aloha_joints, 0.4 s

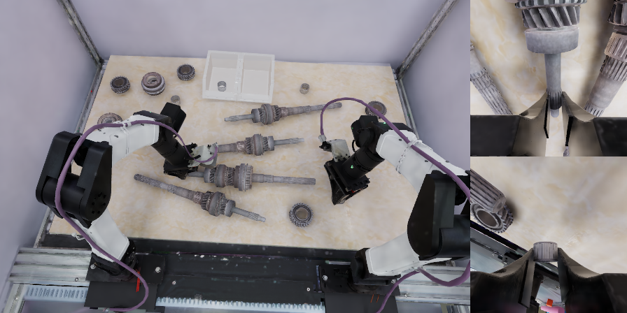R joints 1 92 58 -62 -16 -25, 209 -267 61, -12 28 -95, 42 -85 -30, 31. L joints -17 102 62 -48 24 76, 278 184 25, -10 -40 -91, -99 7 8, 17. Camera -81 16 840, 46 2 -89, 4 -100 0
[-0.297, 1.776, 1.081, -0.841, 0.422, 1.328, 0.19, 0.024, 1.599, 1.009, -1.083, -0.277, -0.443, 0.34]

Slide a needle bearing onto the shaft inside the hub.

[-0.297, 1.776, 1.081, -0.841, 0.422, 1.328, 0.00, -0.075, 1.535, 0.976, -1.045, -0.537, -0.852, 0.22]
